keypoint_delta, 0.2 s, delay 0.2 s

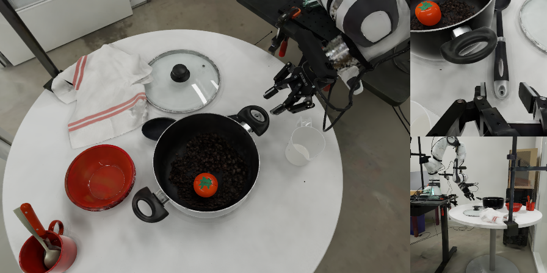R 174 577 394, -68 71 -17, -23 1 97, 48. Camera 663, 0 89 46, 100 0 0

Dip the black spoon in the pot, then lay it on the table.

R496513508496500508500498500
